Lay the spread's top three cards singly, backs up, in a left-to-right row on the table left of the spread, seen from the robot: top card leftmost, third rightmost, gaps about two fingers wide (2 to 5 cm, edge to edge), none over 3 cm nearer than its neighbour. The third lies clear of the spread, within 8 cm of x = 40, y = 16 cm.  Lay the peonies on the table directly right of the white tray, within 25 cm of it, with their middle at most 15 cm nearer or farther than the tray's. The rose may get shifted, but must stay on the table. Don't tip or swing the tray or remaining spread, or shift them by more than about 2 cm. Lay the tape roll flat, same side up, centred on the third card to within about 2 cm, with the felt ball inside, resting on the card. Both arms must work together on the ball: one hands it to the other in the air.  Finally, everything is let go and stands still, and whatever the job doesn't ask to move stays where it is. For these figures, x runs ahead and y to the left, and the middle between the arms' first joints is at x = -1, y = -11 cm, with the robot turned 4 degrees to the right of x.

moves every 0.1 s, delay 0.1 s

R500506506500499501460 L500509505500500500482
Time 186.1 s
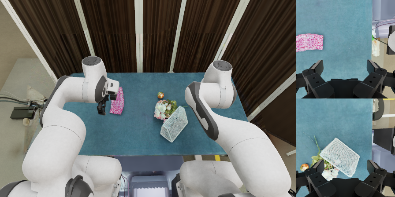C556 R572699370500600503496503400083e569618249 L448703371498600498496498400083e444617255

R500512512499497502460 L500517509500501500482
R501522521499495504460 L500531516500502500486
R501531528498493506460 L500543520499502500495
R500535532497492507467 L500549522499503500500
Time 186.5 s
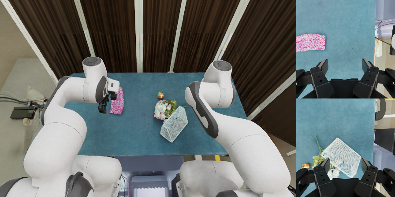C556 R572704374498600504500504400049e570616255 L449709375499600500495499400067e444615260

R499538534496491507476 L500552522498504500500
R498537536496491507485 L499552523499504500500
R498536538497491507495 L499552523499504500500
R498528531497493506500 L498541518499503500500
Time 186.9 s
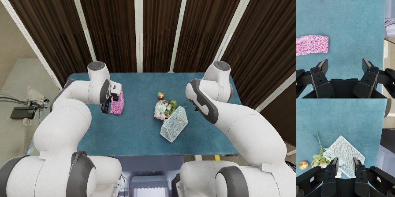C556 R572714382492600501508502400029e572612268 L449722382499600500493500400067e445612272

R499529532497493506500 L498540518499504500500
R499530533498493506500 L497541519499504500500
R499533536498492507500 L497545522499504500500
R500528530498493505500 L497538518499503500500
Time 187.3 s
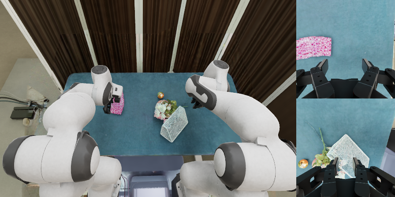C556 R572721390486599499514500401029e573610282 L449733387499600500491500400067e445610285

R500530531497493505500 L498540520498503500500
R500532533498492506500 L498541523499504500500
R500534537498492506500 L498544527499504500500
R501530531498493505500 L498538523499504500500
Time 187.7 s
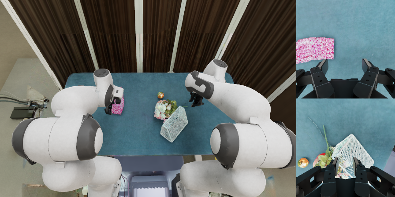C556 R572727396482598496520500402029e573610293 L449742391499600501489501401067e445610296

R501532532498493505500 L498540523499503500500
R500534533498492506500 L499542525499504500500
R500536536498491506500 L499546527499504500500
R501531531498493505500 L499539522499503500500
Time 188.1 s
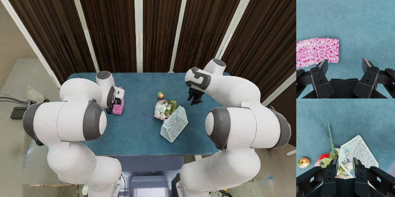C556 R572735404477597493527499404029e572613306 L449752397500600501487501401067e446612309

R500535531498492505500 L499541522499503500500
R499539531498491506500 L499541523499503499500
R499542531498490507500 L498542524499503499500
R500533524498493506500 L498533519
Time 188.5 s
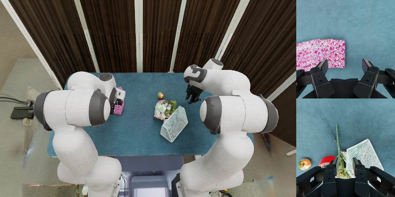C556 R572744411474596490534500406029e572617319 L449761402500600500485500401067e446616321

R498533518497494506500 L498527515
R495530512497495505500 L498520512
R493528508498495505500 L498515510
R492526506498495505500 L498513508500501499500
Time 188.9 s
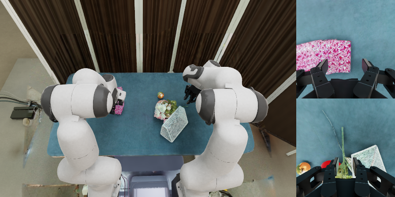C556 R571752415471595487539499408029e571622328 L449767405500600500484500401067e447619328

R493523505498496505500 L498512507
R496518505499497504500 L497510505
R496515504499497504500 L497509504
R496513503499497504500 L497507504
